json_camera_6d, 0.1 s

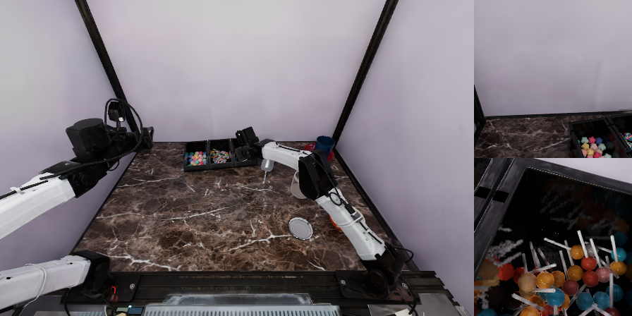R 27 -27 967, -23 3 97, 92 -31 22, 1. L -336 -93 622, 6 -55 83, 100 1 -7, 94. Camera 651, 0 -76 -64
{"right": {"position": [0.027, -0.027, 0.967], "rotation": [-0.306, -0.951, -0.045, 0.925, -0.308, 0.223], "gripper": 0.001}, "left": {"position": [-0.336, -0.093, 0.622], "rotation": [-0.027, -0.834, -0.550, 0.998, 0.012, -0.067], "gripper": 0.094}}

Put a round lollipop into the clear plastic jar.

{"right": {"position": [0.029, -0.056, 0.945], "rotation": [-0.281, -0.956, -0.090, 0.929, -0.294, 0.225], "gripper": 0.000}, "left": {"position": [-0.336, -0.094, 0.622], "rotation": [-0.027, -0.834, -0.551, 0.998, 0.012, -0.067], "gripper": 0.094}}
